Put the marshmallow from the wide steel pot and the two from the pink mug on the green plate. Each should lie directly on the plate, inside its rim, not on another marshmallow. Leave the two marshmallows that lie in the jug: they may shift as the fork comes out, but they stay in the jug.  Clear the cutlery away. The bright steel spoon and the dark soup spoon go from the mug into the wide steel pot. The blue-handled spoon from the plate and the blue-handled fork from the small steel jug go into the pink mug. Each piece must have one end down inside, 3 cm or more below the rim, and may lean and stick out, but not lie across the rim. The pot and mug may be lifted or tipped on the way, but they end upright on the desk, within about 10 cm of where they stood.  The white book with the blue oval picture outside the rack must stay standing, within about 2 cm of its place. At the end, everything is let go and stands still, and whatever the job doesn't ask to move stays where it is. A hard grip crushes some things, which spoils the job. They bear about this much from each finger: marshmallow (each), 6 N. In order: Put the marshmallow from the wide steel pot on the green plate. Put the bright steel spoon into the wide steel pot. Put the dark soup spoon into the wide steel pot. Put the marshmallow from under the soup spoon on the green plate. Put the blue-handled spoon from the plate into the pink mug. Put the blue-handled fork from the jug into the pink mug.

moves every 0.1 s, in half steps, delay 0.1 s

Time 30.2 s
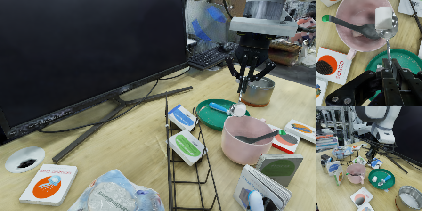C533 R559572385491597477408501540010e625453312

R459506587498458502490
R457506589498454502490
R459506581498458502490
R455508583498456502490
R451508586498454502490
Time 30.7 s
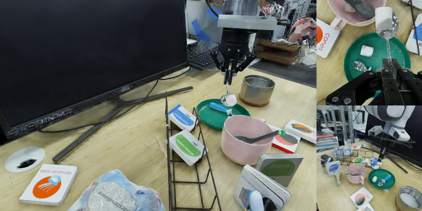C533 R554573399497597476402501518010e618462323

R454506575498458502490
R454516573498460504490
R454524573500460504490
R459540563504464504490
R462554551506468504490
